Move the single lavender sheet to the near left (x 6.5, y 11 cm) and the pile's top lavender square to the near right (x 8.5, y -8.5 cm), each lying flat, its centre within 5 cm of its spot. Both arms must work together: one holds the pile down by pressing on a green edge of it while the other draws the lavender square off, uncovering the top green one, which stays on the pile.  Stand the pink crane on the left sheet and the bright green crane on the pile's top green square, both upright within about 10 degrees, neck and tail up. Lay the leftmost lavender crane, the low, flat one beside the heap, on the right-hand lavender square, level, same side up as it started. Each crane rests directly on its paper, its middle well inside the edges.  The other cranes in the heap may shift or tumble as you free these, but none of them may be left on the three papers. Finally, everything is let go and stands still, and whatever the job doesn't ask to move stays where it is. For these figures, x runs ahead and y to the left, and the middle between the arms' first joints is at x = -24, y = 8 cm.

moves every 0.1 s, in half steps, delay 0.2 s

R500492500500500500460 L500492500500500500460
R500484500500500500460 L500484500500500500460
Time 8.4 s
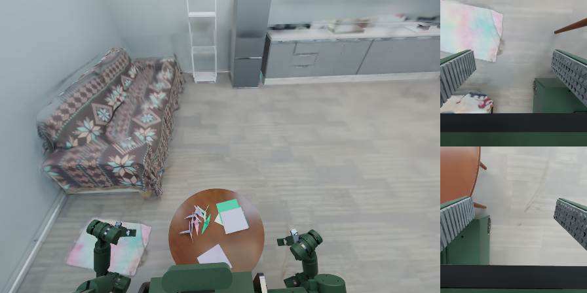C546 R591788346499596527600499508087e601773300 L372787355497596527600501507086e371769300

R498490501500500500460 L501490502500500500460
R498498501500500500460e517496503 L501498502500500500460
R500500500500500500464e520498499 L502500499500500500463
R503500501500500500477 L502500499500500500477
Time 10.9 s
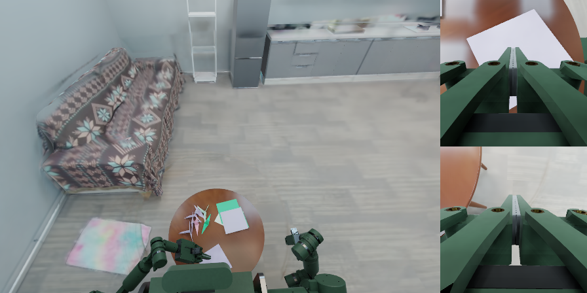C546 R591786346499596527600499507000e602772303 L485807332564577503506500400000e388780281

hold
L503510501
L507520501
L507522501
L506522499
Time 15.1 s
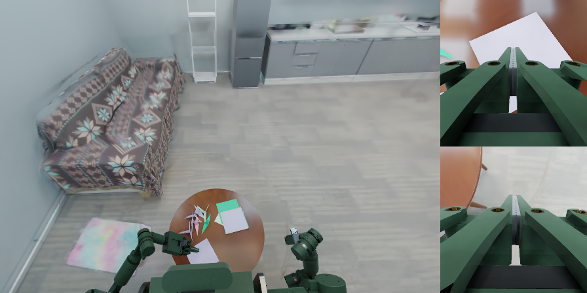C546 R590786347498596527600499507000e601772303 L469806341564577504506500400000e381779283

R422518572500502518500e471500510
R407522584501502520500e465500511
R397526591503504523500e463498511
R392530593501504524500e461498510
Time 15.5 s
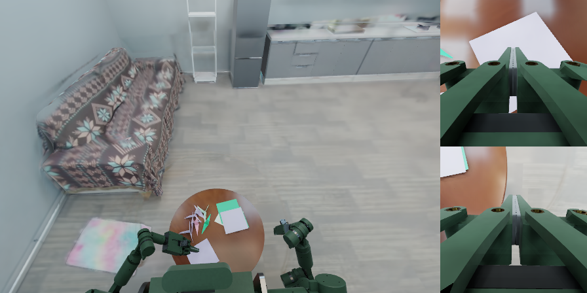C546 R575789362487595528599512506000e597772305 L469806341564577504506500400000e381779283

R391532591500504522500e458494514
R387536591500506522500e457494512
R390540585500506522500e459494511
R395540576501506520500e460494509
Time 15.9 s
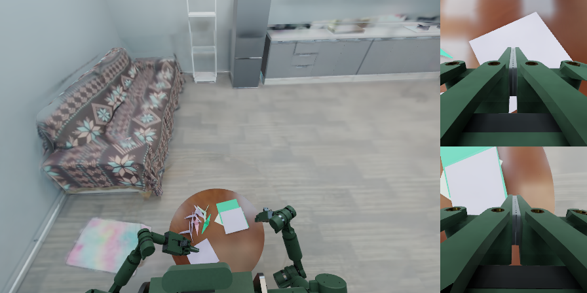C546 R551796382471591530596529503000e588771307 L469806341564577504506500400000e381779283

R402540568502506517500e461492508
R412538557501504515500e466492508
R426534545500504513500e470492506
R439528535501504511500e476494505
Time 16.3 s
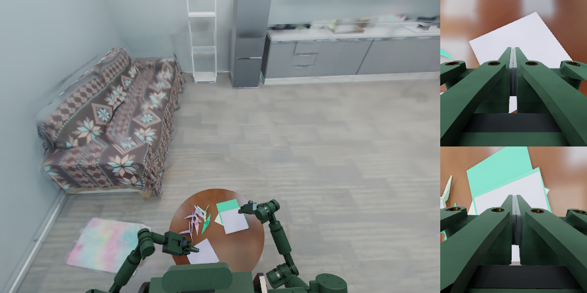C546 R529804399459585533590543499000e580770309 L469806341564577504506500400000e381779283

R456522524501504506500e484496503
R475512512e490496503
R490504503e495498503
hold
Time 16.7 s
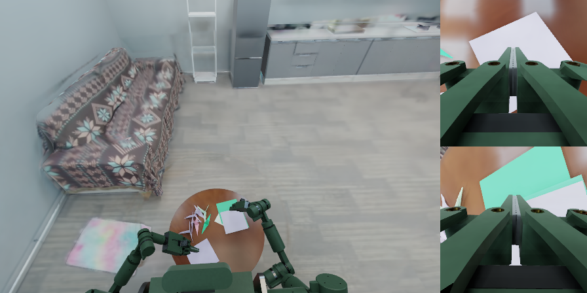C546 R517809406455582535587549497000e575769310 L469806341564577504506500400000e381779283

hold
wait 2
L506500504e502500504
L525500514499500498500e506494517
L550498529498500496500e512488534
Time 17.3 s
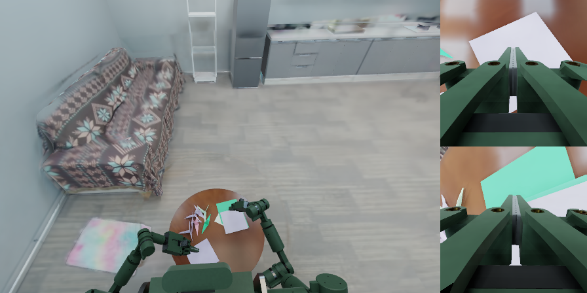C546 R517810406455582535587549497000e575769310 L469806341564577503506500400000e382778284

L569498540497500495500e520482550
L582498549e524474562
L590498556496498497500e529464573
L593498561496496497500e532456578
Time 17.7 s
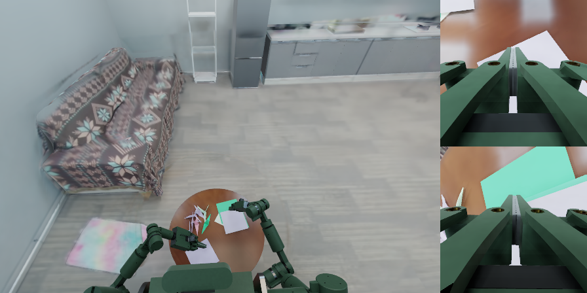C546 R517810406455582535587549497000e575769310 L481806348566575502506498400000e385775292

L588500566497496499500e534448577
L582502571499494503500e535440576
L571502576502490504500e535436572
L559502578504490503500e533436562
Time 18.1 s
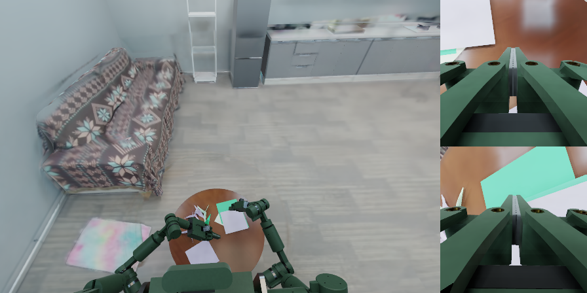C546 R517810406455582535587549497000e575769310 L501807361567574502509495401000e392765308

L544500576504488504500e531436554
L530498574504488504500e529440546
L519496566504490504500e524448535
L511496550504492503500e519460524
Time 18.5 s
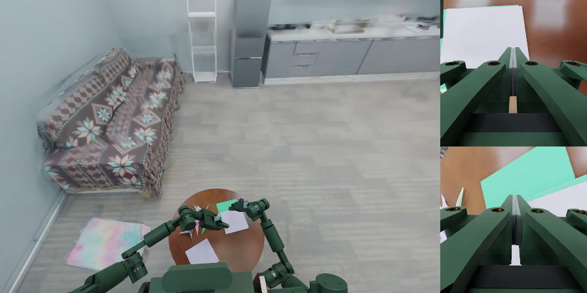C546 R517810406455582535587549497000e575769310 L512807378565576510518498402000e399752321

L505496529503494501500e509478513
L501498511e503492505
hold
hold
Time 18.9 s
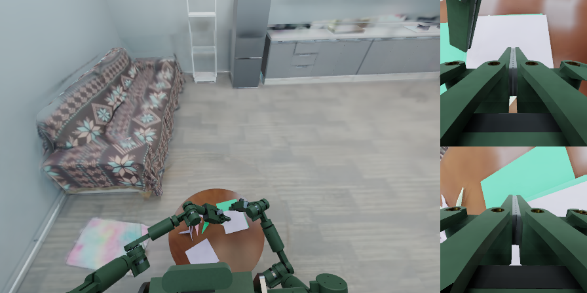C546 R517810406455582535587549497000e575769310 L515807386563576515523500403000e402745326

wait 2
R506502508 L500504500
R513506513 L500508500
R516506514 L500510500
R513506513 L500508500e523520480
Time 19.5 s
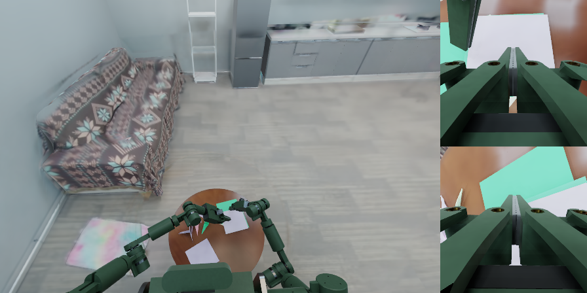C546 R517810407455582535587549497000e575768310 L515807387563576515523500403000e402746325

R511504513 L500508500e526522476
R510504511 L505506497
R510504511 L502506499
R509504509 L500506500
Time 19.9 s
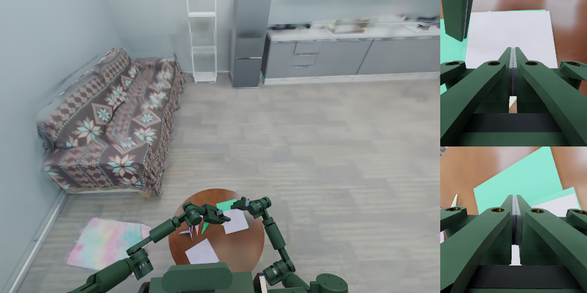C546 R520811410455582535587549497000e577768312 L515809387563576515523500403000e405748323

R508502507 L500504500
R508502507e517496507 L500504500e514508488
R505502506e520496508 L500504500e516510488
R507504505 L503504496
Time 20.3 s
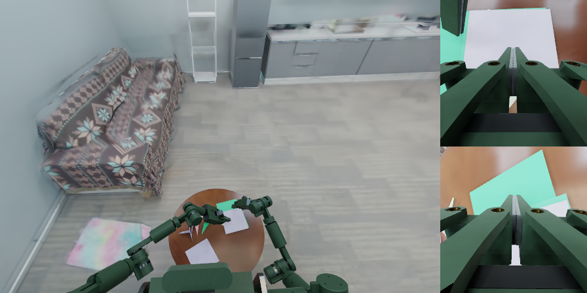C546 R522812411455582535587549497000e578767313 L514810387563577515523500403000e405749322

R505502506
R504500504 L500502500
R504502503 L500504500
R501506502 L500504500
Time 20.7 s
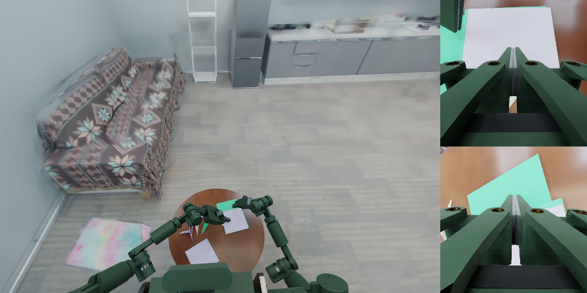C546 R523813413455582535587549497000e580767314 L515811387563577515523500403000e407750320

R500506500 L500504500
R500504500 L500504500
R500504500 L500504500
R500504500 L500504500
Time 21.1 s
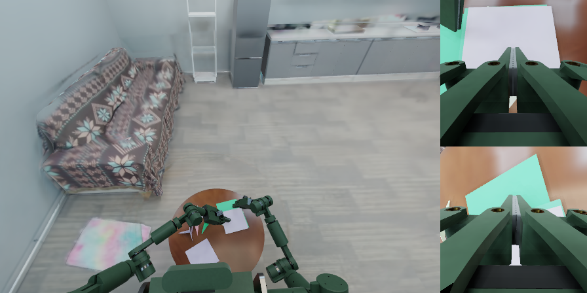C546 R523814413455582535587549497000e581767314 L515811387563577515523500403000e407750320

R500504500e514500502 L499504498
R500504500e514500502 L501504497
R503506501 L500504500
R500506500 L500504500
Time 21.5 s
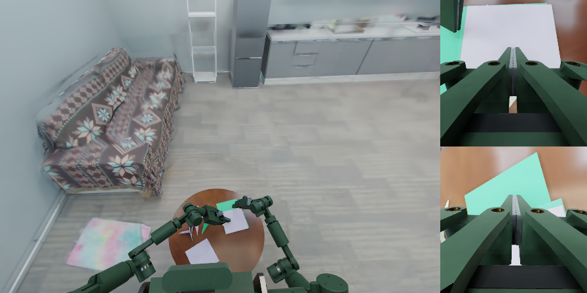C546 R523814413455582535587549497000e582767314 L515812387563576515523500403000e407750320

R500506500 L500504500
R500504500 L500504500
hold
hold
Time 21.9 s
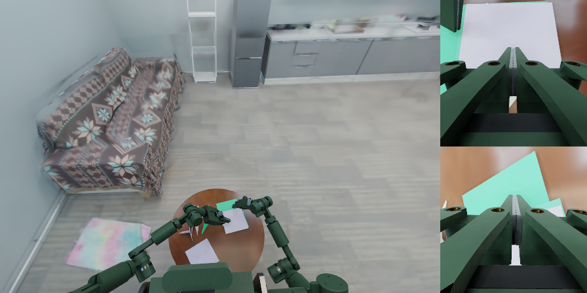C546 R523815413455582535587549497000e582767314 L514813387563577515523500403000e407751320

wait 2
R501502497 L501506497
R501504497 L500510496
L499510494
L499510494
L499508485
